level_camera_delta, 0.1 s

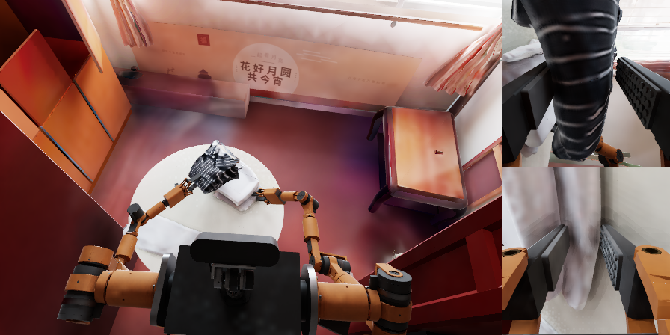R 44 1394 669, -58 73 35, 63 68 -38, 29. L -240 1267 703, 72 7 69, 5 -100 5, 49. Camera 1421, 1 85 52, 100 -1 0

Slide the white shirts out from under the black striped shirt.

R490501504500500500496 L500500500500500500457
